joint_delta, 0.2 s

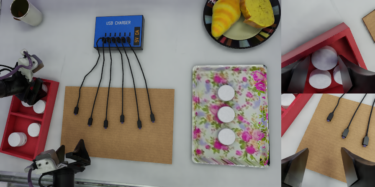R joints 81 117 70 5 56 36, 203 139 69, 88 28 -39, 31 -95 2, 65. L joints 2 109 73 -35 14 38, 392 299 28, 31 -24 -92, -61 -79 0, 54. Camera 300 -206 705, 11 19 -98, 2 -98 -19

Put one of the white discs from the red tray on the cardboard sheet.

R500500500500500500501 L500500500500501500499
